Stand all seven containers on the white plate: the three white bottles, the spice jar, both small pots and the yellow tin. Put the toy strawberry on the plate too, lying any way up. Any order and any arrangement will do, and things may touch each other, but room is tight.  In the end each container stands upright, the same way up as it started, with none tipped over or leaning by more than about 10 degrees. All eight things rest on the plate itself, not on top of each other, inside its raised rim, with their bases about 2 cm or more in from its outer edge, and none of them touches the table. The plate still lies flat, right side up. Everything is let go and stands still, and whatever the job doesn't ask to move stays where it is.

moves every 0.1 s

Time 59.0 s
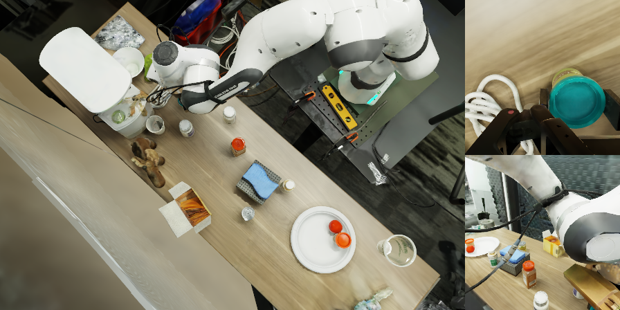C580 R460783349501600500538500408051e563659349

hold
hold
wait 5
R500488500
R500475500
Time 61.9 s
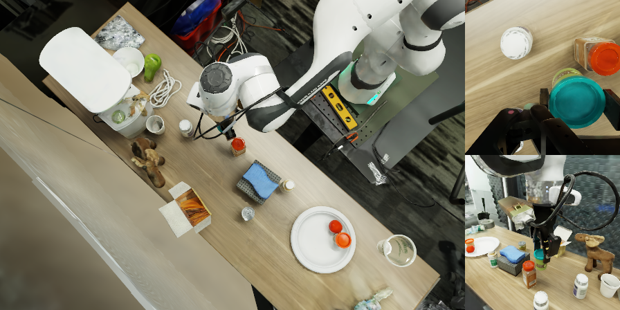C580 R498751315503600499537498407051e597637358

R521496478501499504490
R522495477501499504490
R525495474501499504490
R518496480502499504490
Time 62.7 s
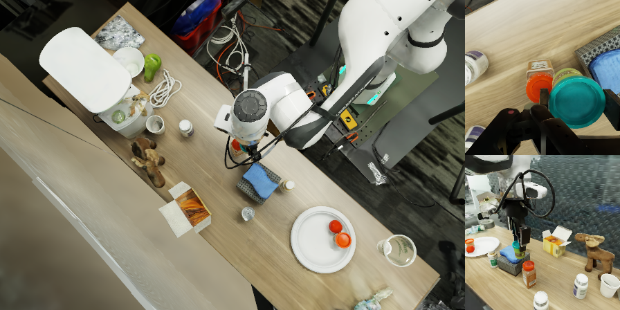C580 R515750300503600499538498407050e604635361

R519495478501499504490
R520495476501499504490
R524495472501500504490
R517496478501500504490
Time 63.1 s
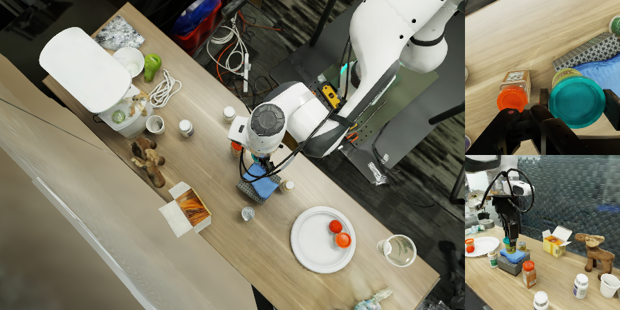C580 R524750292503600499538498407050e606634362

R518496477501500504490
R519496476501499504490
R523496472501499504490
R517496477501499504490
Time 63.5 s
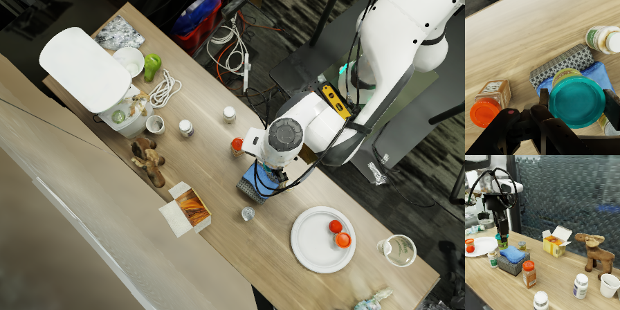C580 R533749285503600499538498407050e608634362

R518496476501499504490
R519496474501500504490
R523496471501500504490
R517497477501500503490
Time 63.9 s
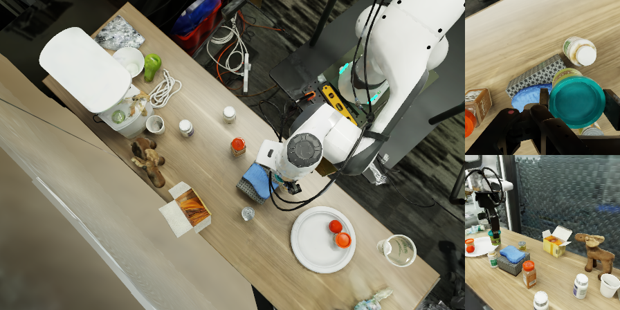C580 R541748277503600499538498407050e610634361

R519497475501499503490
R520496474501500503490
R524496469501500503490
R517496474500500503490
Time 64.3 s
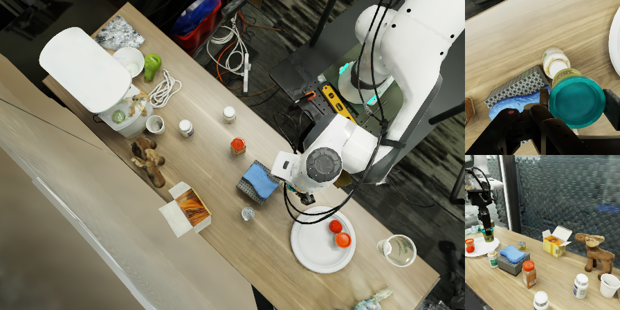C580 R550748270502600500538499407050e611634360

R518498472
R519499469
R522501464
R516501468
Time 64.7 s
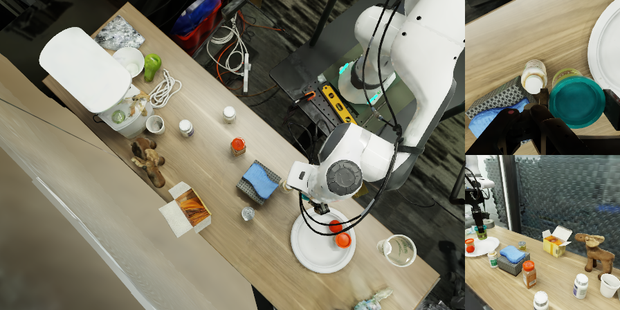C580 R559748264502600500538499407050e612634359

R516508466
R516514464
R519519460
R513516465
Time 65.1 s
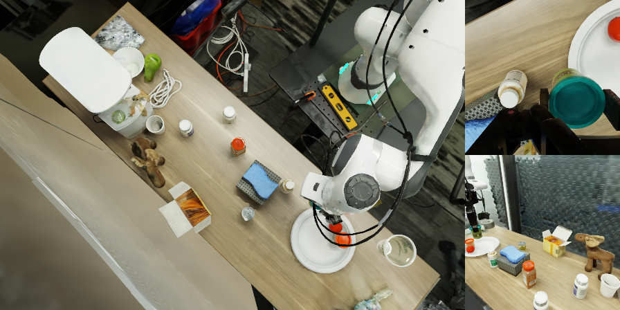C580 R567751257501600500538499407050e612634355

R513521465
R513524465
R513527465
R512525468
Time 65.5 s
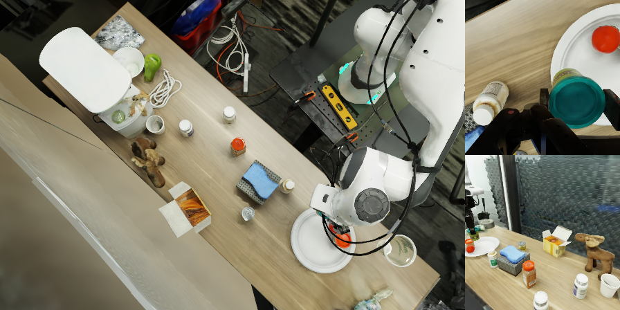C580 R573757251501600500538499407050e611636350

R507525472
R502523476
R499521479
R498519481
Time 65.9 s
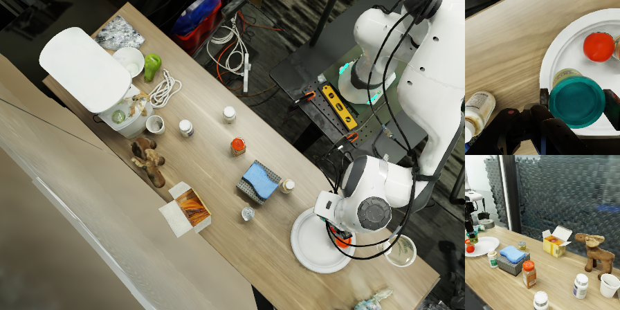C580 R576763248502600500538500407050e610637345

R497516482
R497513482
R496512484
R495512485
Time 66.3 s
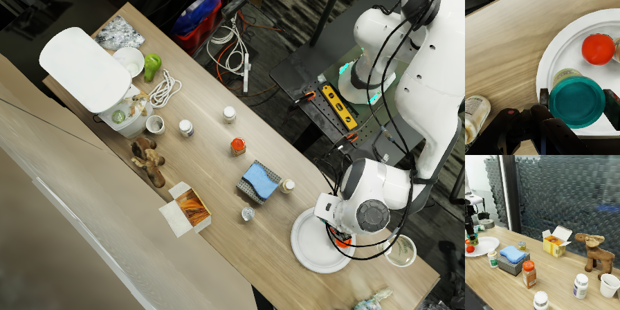C580 R577766247502600500537500407050e609638343

R495513485
R495513486
R495511486
R495508487
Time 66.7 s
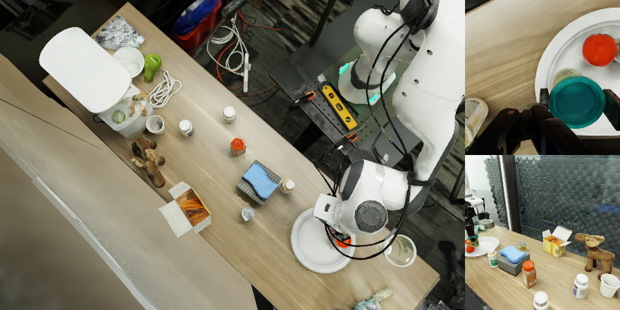C580 R577768247502600500537500407050e609639341

R495506487
R495504487
R495504487
R495504487
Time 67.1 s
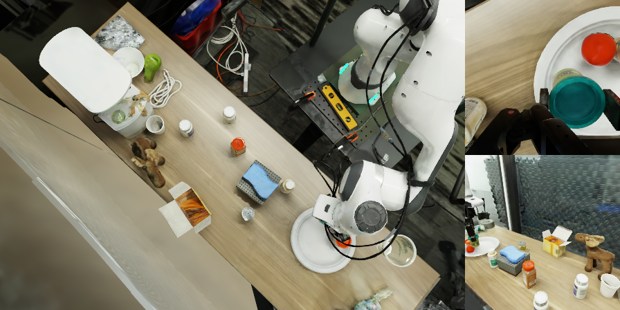C580 R577768246502600500537499407050e609639341

R495504489
R496504492
R497503495
R498501498
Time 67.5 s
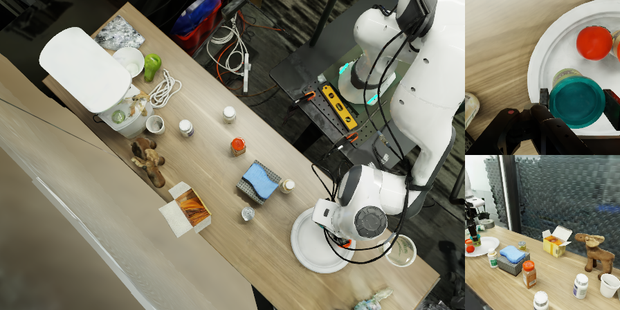C580 R576770243500600500538500407050e608640338

hold
R500498502
R500498502
R500498503
R500498503
R500498503
R500498503
R500498503
R500498503
R501498503
R501498503
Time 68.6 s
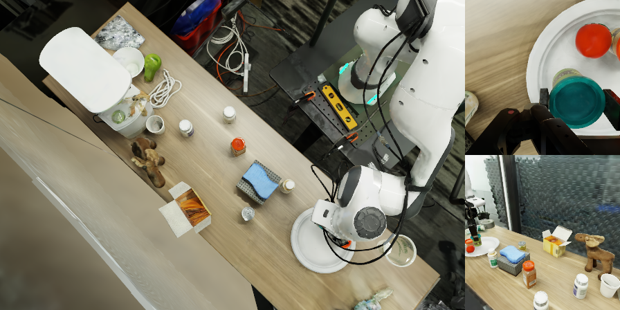C580 R575770243500600500538500407050e607640338

R501499503
R501500503
R501500502
hold
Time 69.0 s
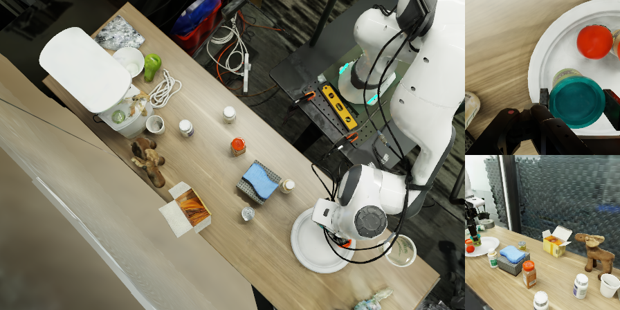C580 R576769244500600500538500407050e608640338

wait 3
R500506500
R501512499
R502519499
R503524496
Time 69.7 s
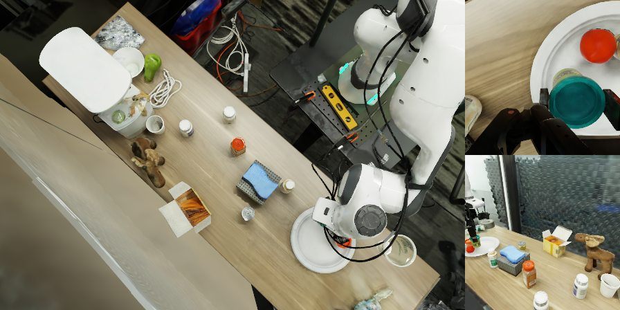C580 R576771245500600500538500408050e608640338

R503526494
R502524493
R501521492
R501518492
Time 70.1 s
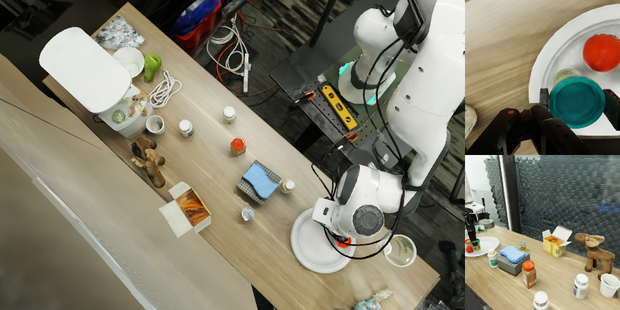C580 R577776245500600500538500408050e607641336

R501517492
R502516492
R502514493
R502514493
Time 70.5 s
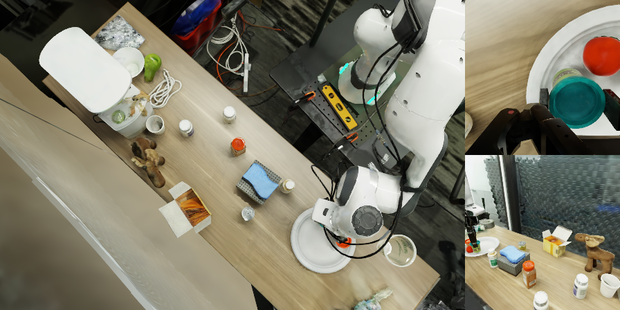C580 R578779245501600500538500408050e606642334

R502514493
R501512493
R501510494
R500509494
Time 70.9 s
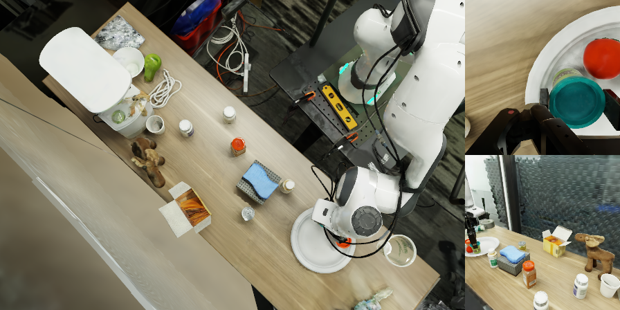C580 R578780244501600500538500408050e606643333

R500508494
R500507494
R500507494
R500507494
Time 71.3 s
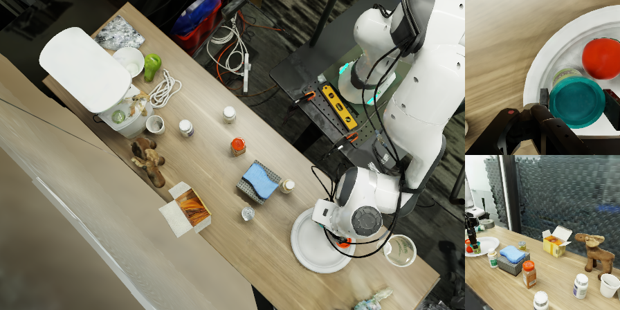C580 R578781244500600500538500408050e606643333

R500505495
R499503496
R497500497
R497498498
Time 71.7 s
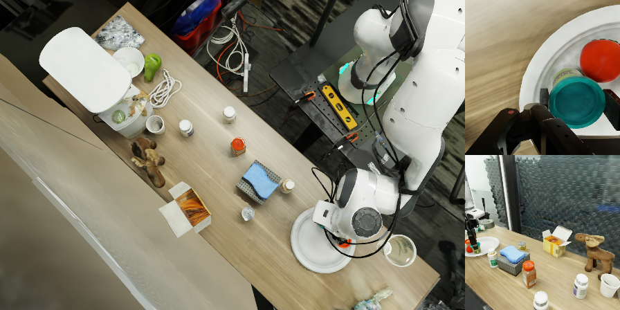C580 R579782243500600500538500407050e606644331

R498498499
hold
hold
hold
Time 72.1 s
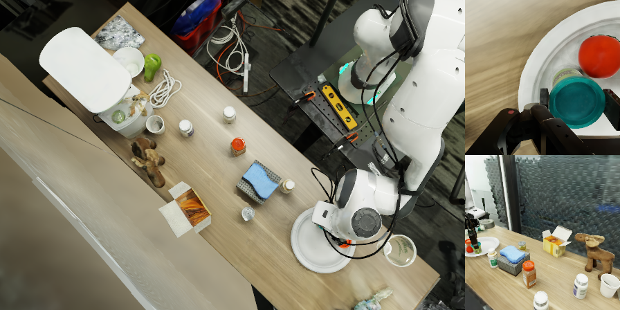C580 R578782242500600499538499407050e606644331

R501500501501499500524
R500500501501499500524
R500500502501500500524
R500500502501500500518
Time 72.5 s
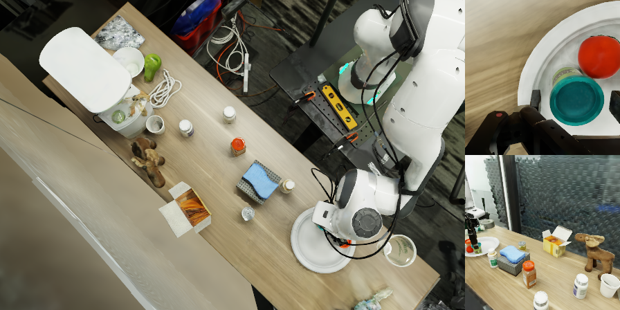C580 R578782242500600499538499408069e606644331

R500500502501500499510
hold
hold
hold
